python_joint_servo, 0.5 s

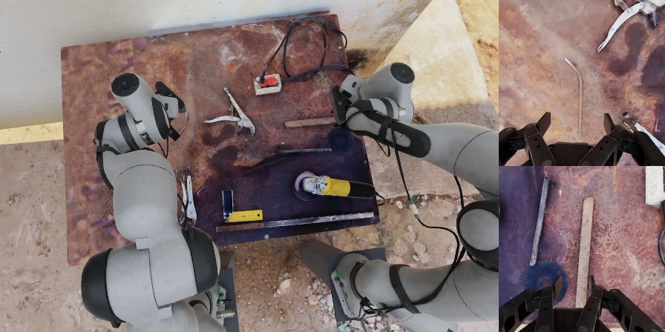R joints -45 28 41 -120 -11 141 -92, 583 -298 74, 1 20 -98, 100 5 3, 51. L joints -25 24 31 -113 -16 132 64, 609 335 115, -1 0 -100, -77 -64 0, 88. Camera 274 74 1086, 16 -2 -99, -13 -99 0
right.servo_j([-0.783, 0.496, 0.715, -2.095, -0.200, 2.457, -1.598])
right.gripper.move(0.051)
left.servo_j([-0.438, 0.427, 0.542, -1.964, -0.271, 2.308, 1.125])
left.gripper.move(0.088)

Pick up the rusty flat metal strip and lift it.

right.servo_j([-0.780, 0.558, 0.704, -2.031, -0.162, 2.431, -1.573])
left.servo_j([-0.438, 0.427, 0.542, -1.965, -0.271, 2.308, 1.125])
left.gripper.move(0.089)
